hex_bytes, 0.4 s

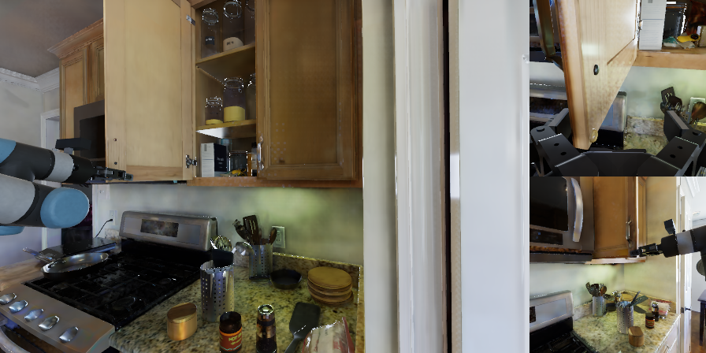R -468 1 687, 27 17 95, 96 0 -27, 85. Camera 518, 0 0 100, 100 1 0

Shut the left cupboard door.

7F191E7AC71780182800A
